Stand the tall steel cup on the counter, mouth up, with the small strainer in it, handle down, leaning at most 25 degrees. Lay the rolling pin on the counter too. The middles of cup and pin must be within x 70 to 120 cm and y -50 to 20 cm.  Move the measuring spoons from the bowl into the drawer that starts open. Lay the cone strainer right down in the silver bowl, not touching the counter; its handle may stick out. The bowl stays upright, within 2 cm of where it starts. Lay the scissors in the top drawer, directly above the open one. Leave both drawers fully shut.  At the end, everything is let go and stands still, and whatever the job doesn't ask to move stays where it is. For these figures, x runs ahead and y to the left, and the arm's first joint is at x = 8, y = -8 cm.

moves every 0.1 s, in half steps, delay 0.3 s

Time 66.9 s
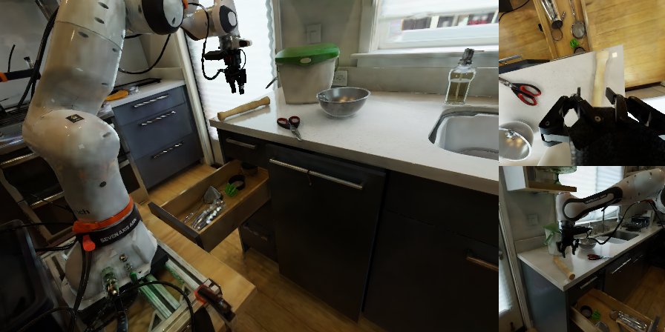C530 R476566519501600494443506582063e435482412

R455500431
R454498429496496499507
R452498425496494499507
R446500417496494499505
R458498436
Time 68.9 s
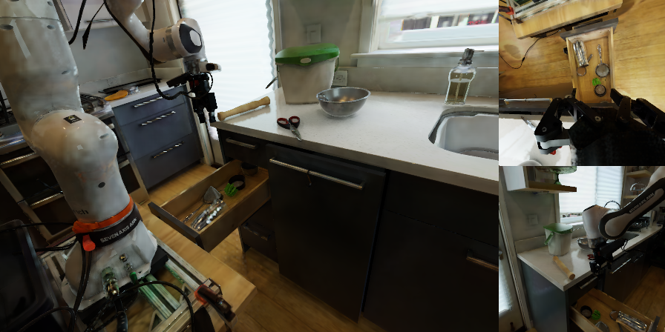C530 R447581468503596473436523574082e415460385

R489546474494486497500
R491554478494486497500
R492564482494486497500
R494578480493486496500
R494566492494488497500
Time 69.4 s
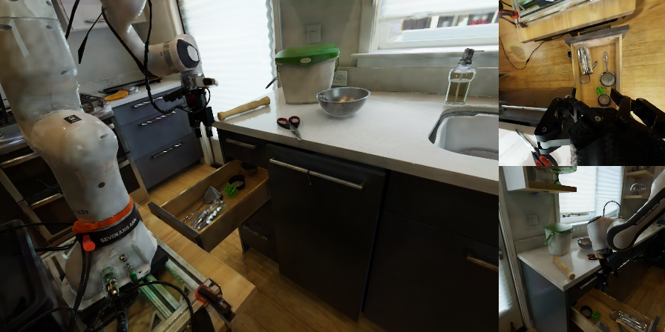C530 R444590459504595468433527570082e415460386

R496572493494490497500
R498576496494490497500
R500586492491490497500
R500570500494490497500
R503576500494490497500
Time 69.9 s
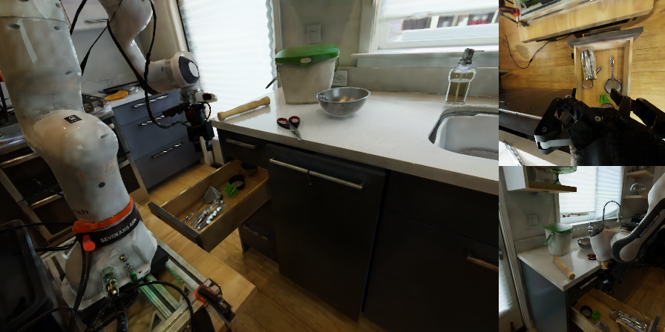C530 R443602452507593463430531565082e418462390

R506582503494490497500
R507592498491490497500
R507576504494492497500
R507576507494492497500
R510572512494492497500
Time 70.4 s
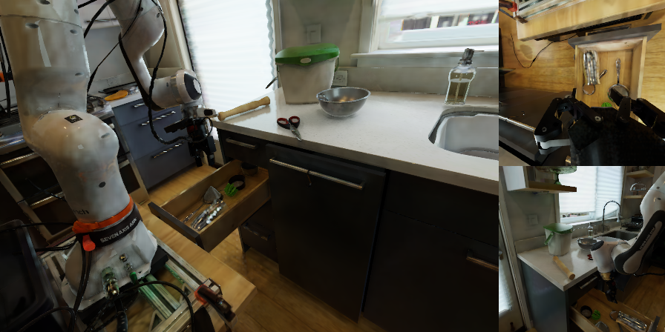C530 R442616447509590458428535560082e423466396

R512568517494492497500
R512564519497492497500
R512558522497492497500
R512542525498494496500
R514536526498494496500
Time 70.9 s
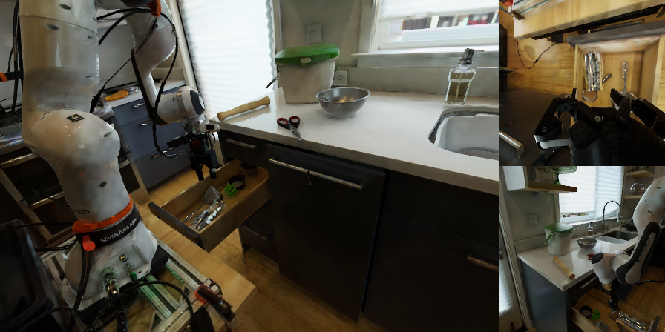C530 R442627443510588454427538557082e428472403

R512532528500494497500
R514532526500494497500
R512532525500494497500
R512534525500494497500
R512534525500494497500
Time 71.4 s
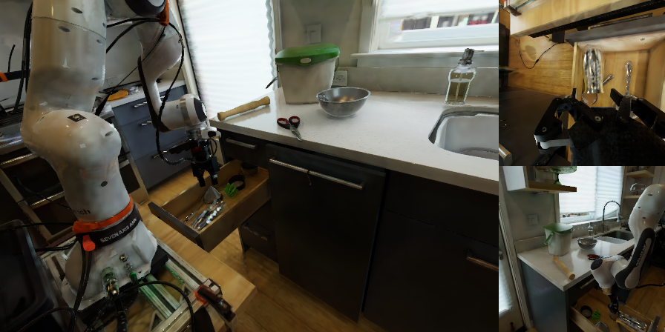C530 R442632442510587452426539556082e430476408

R512530525500494497500
R512526525501494496500
R512520528501494496500
R512516528501494496500
R512514528501494496500
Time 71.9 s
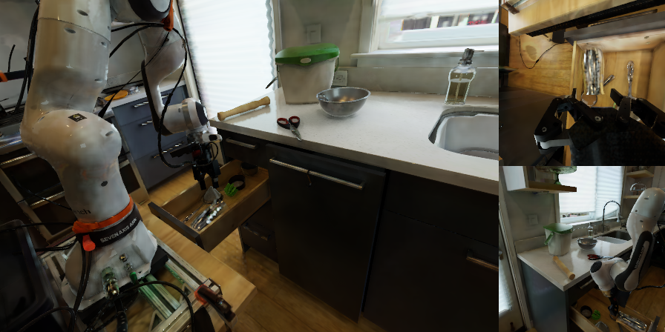C530 R443635442510587451426539555082e431478410

R511512526501494496500
R509512522
R505510515
R504506507
hold
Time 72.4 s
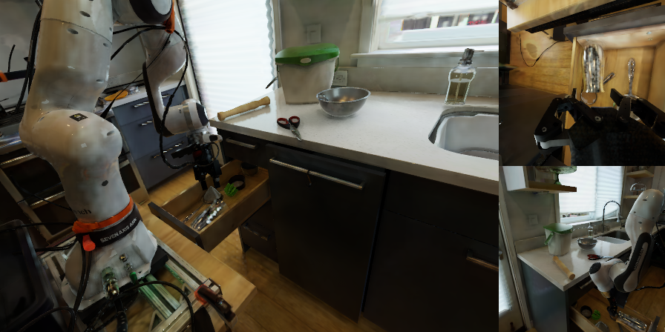C530 R444637444513587452426540553082e431479411

hold
R500496497
R498494496
R498494496
R498494496
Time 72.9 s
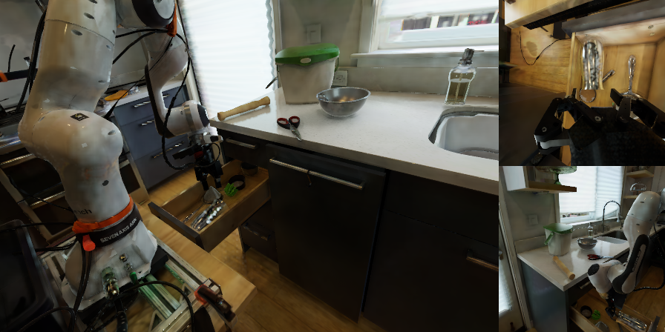C530 R444638445514587452425541553082e432480413

R498494496
R498494496
R498494496
R498494496
R498496496
R498496496
R498496496
R498496496
R499496499
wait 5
R500522494
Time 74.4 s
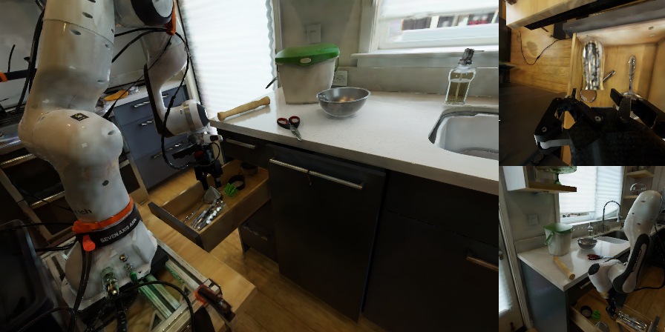C530 R444637445514587452425541553082e432481413

R501544487500502503500
R502570483
R505590480
R507584487
R508578491503504500500
R510568495
R511562500
R513560501
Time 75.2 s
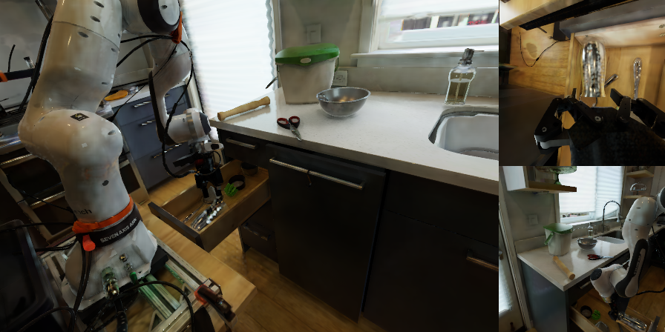C530 R444646440512586451425541553082e434485415

R511554502
R510550504
R512546505
R512544505
R510538507
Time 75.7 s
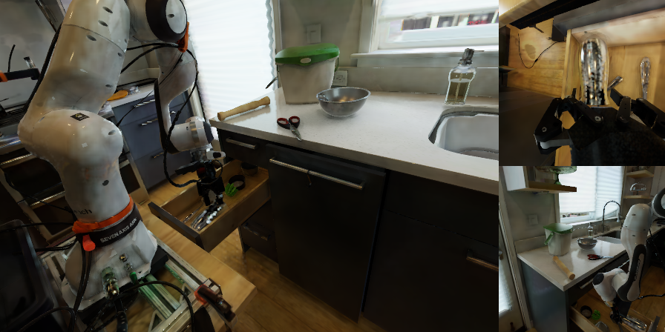C530 R444652437512586450426541554082e436489418

R510538507
R510540507
R510540507
R509536508
R509532511
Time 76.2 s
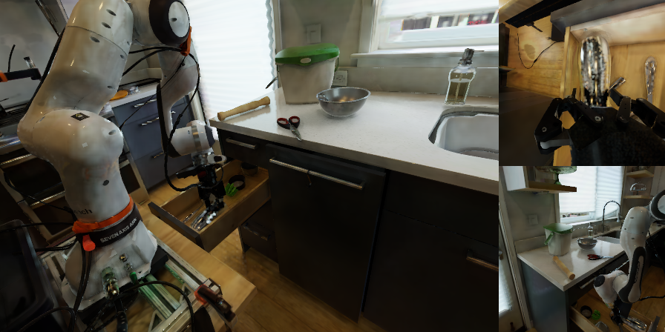C530 R445655435512586450426541554082e437491419

R510528512
R510526512
R507522510503498500460
R503516506503498500460
R502510504501500501460
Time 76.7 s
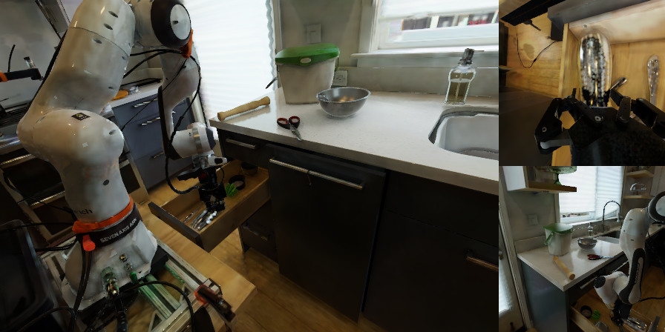C530 R445657436512587451426541554082e437493420

R501502501500500500460
R499500501500500500460
R499500501500500500460
hold
hold
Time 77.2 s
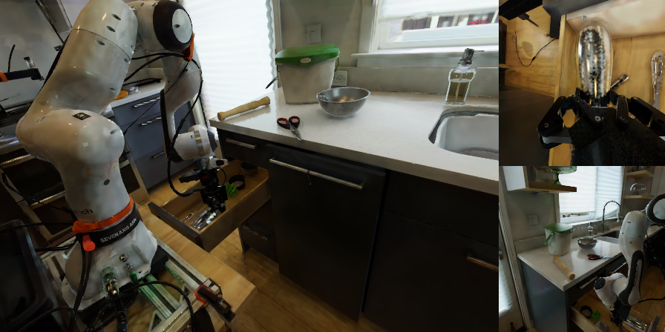C530 R446660436513587452426540554070e437494421

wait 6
R499474504
R497450509
R496416513
R493384513
R495360506497502500490
R497346492496500499490
R505340483497502497490
R512340476497504494490
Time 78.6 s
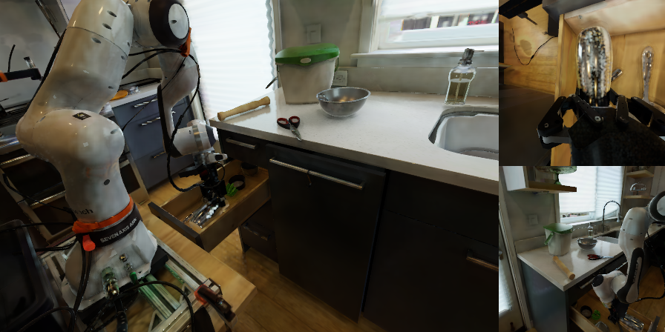C530 R446652443513588455427540556070e435489418

R526330472500508489490
R536322470504512484490
R526360467501508487490
R531356464504512484490
R534352463505514480490
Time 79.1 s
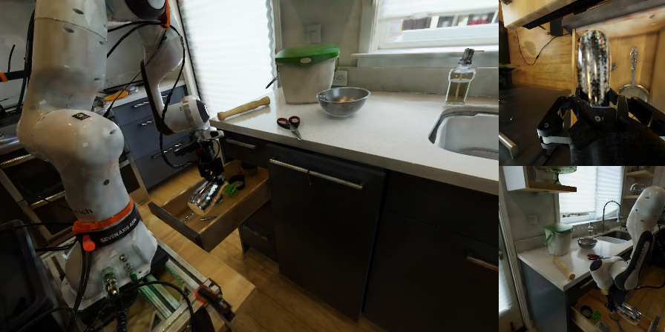C530 R450629447518589458433542560070e427474407

R543338466508520474490
R551326468510522471490
R534364463506516479490
R535364462506516479490
R540364460506518476490
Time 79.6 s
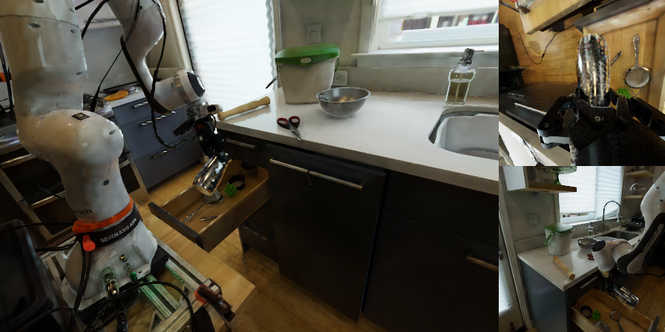C530 R458605450527589463444546569069e419463392

R555352464509522470490
R568340465512522467490
R588338464513524463490
R568380462506518473490
R575386461507518471490
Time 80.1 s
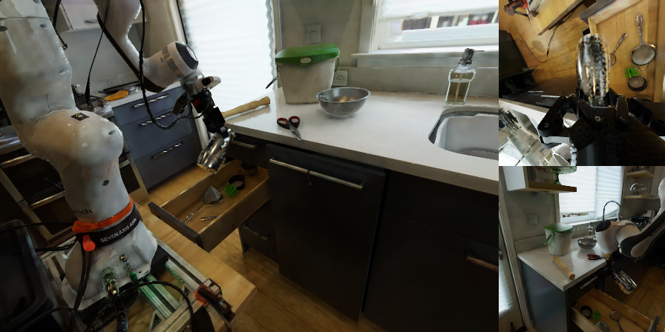C530 R466583450537587468460546579069e411457379

R589394460507520469490
R610386458510524463490
R613396455510524466490
R607412452507522469490
R599426453507520471490
